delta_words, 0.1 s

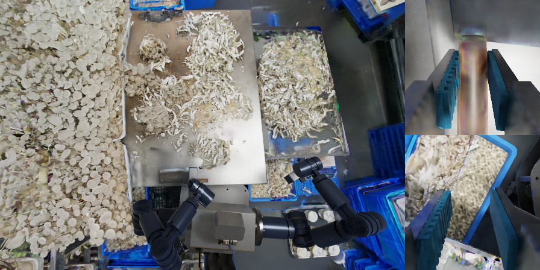R 545 1182 -75, 7 97 -25, -86 -7 -50, 26. L -56 1196 -98, -8 100 0, 2 0 100, 18. Camera 1242, 1 99 15, 100 -1 0

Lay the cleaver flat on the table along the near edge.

R right 1 down 1 near 2 tipaway 0 close 1 L down 12 away 1 tipright 1 close 18
